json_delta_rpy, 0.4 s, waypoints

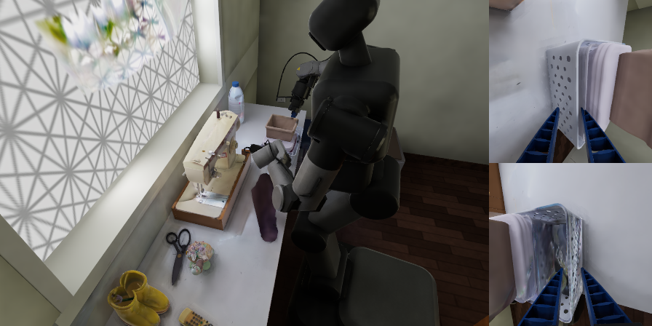R 269 -455 60, 12 51 -85, 8 -86 -50, 27. L 247 -202 60, 12 -76 -64, 6 -64 77, 31. Camera -15 796 901, 30 -69 -66, -92 -40 0

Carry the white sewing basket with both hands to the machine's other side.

{"right": {"position": {"x": -1.0, "y": 2.7, "z": -4.9}, "rotation": {"roll": 0.0, "pitch": 0.1, "yaw": 0.0}, "grip": 0.00}, "left": {"position": {"x": 0.0, "y": -4.9, "z": -0.8}, "rotation": {"roll": -0.2, "pitch": -0.2, "yaw": 0.0}, "grip": 0.00}}
